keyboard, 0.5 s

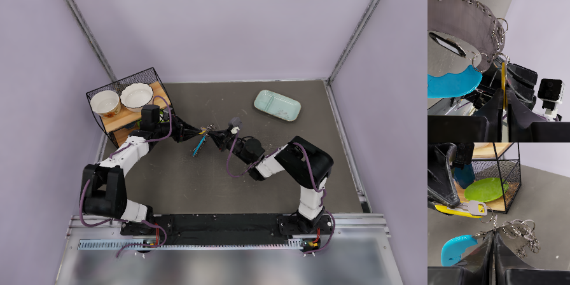R -35 803 494, -76 -14 63, 61 17 77, 2. L -86 770 484, 83 41 39, 24 -88 40, 4. Camera 960, -3 87 49, 100 3 0

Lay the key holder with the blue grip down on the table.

R> d16 f10 s6 k3 q1 l5 x2 L> a11 r8 s9 i15 e7 j8 x4
